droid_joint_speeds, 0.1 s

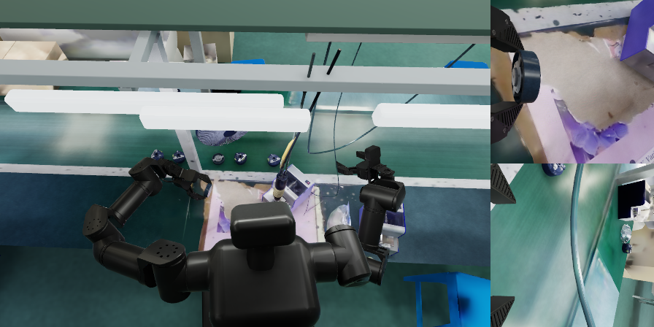R joints 2 -23 -35 -120 10 56 67, 488 -451 156, 77 29 -57, 37 -93 2, 108. L joints -55 63 -68 -93 8 -10 -67, 423 193 67, -1 -53 -85, -86 44 -26, 64. Camera -128 41 1204, 51 -3 -86, -8 -100 -1

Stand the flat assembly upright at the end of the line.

[0.00, 0.00, 0.00, 0.00, 0.00, 0.00, 0.00, 0.00, -0.04, 0.18, 0.02, 0.11, -0.45, -0.53, 0.17, 0.54]
